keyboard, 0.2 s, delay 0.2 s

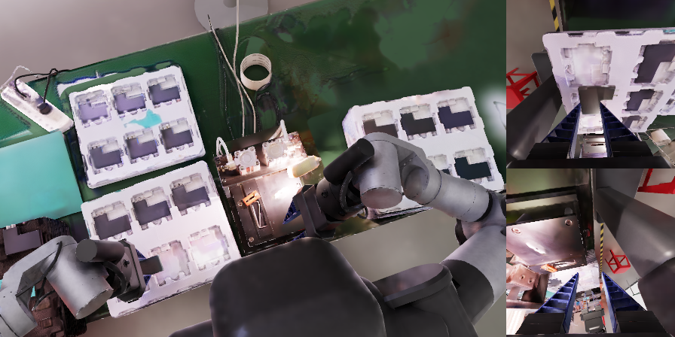R 82 910 96, -40 88 -27, 26 -17 -95, 46. L -242 943 19, 10 99 4, -34 0 94, 38. Camera 1085, 0 97 26, 100 0 0

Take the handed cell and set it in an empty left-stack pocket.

R> d26 w8 x1 L> a7 f3 s5 x16
